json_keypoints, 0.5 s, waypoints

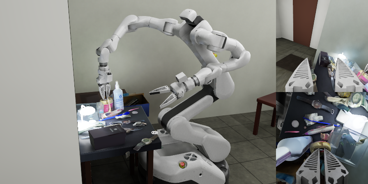R 525 -259 109, -1 0 -100, 97 23 0, 16. L 349 259 261, 94 -1 -33, 9 -95 29, 119. Camera 973 1691 877, -32 -88 -34, -94 34 0
{"right": {"points": [525.6, -259.0, 228.6, 507.6, -262.6, 108.7, 542.3, -254.6, 108.5]}, "left": {"points": [235.4, 259.6, 301.2, 355.0, 192.4, 281.2, 342.2, 324.9, 241.6]}}

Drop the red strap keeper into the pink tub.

{"right": {"points": [526.1, -257.7, 229.1, 501.3, -262.6, 109.2, 549.9, -251.4, 109.0]}}
